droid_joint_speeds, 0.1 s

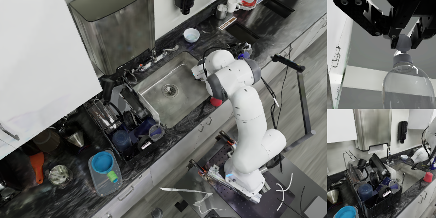R joints -10 42 -18 -108 -97 88 149, 436 -514 279, -31 -91 29, -95 32 0, 26. Camera 46 510 1354, 34 -32 -89, -68 -73 0

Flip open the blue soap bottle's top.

[0.01, 0.00, -0.01, 0.00, 0.00, 0.01, 0.00, 1.00]
